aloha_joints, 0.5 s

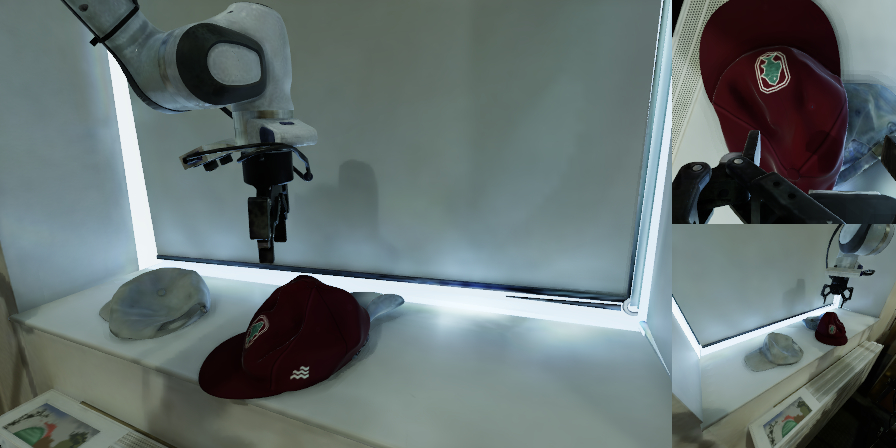R joints -9 14 -10 -120 9 137 52, 565 -177 176, 6 6 -100, 98 20 8, 88. Camera 55 -437 338, 94 28 -21, 27 -96 -6
[-0.157, 0.239, -0.174, -2.090, 0.164, 2.382, 0.903, 1.00]

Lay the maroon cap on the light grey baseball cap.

[-0.154, 0.314, -0.191, -2.032, 0.150, 2.406, 0.973, 1.00]
